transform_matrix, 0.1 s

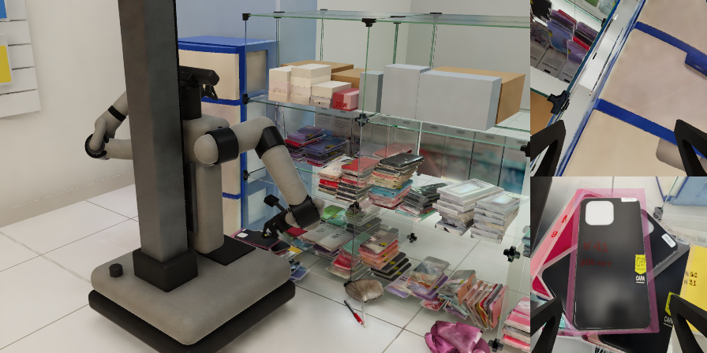R 344 -17 170, -5 70 -71, 100 8 1, 88. L 283 244 637, 77 -1 -64, -31 86 -40, 90. Camera -1043 -1102 1031, 73 59 -34, 63 -78 0
right matrix: -0.067 0.997 -0.050 0.344 0.705 0.082 0.704 -0.017 0.706 0.012 -0.708 0.170; gripper: 0.088
left matrix: -0.557 -0.312 0.770 0.283 -0.504 0.864 -0.015 0.244 -0.660 -0.396 -0.638 0.637; gripper: 0.090

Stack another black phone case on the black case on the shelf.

right matrix: -0.066 0.996 -0.064 0.340 0.702 0.092 0.706 -0.017 0.709 0.002 -0.705 0.165; gripper: 0.090
left gripper: 0.089
